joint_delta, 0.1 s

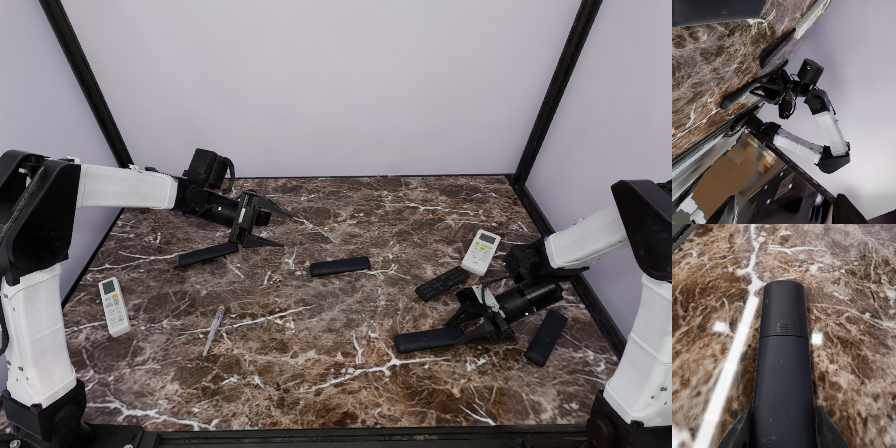R joints 9 110 46 -38 -55 -103, 225 -236 15, -19 81 -55, 98 22 -1, 37. L joints -19 113 75 -16 71 -76, 353 107 160, -14 -96 -26, 60 -29 75, 58. Camera -174 -20 663, 73 3 -68, 4 -100 -1

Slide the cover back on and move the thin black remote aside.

R497485509448502488521 L501502502494496504499
